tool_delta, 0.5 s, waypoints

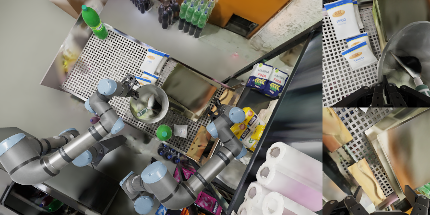R 365 1121 91, 0 98 20, -50 -18 85, 87. L -163 1046 180, 30 95 7, 69 -17 -71, 5. Camera 1333, -1 100 8, 100 1 0

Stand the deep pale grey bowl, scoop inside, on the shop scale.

R500500500500500500501 L724572552500500500495
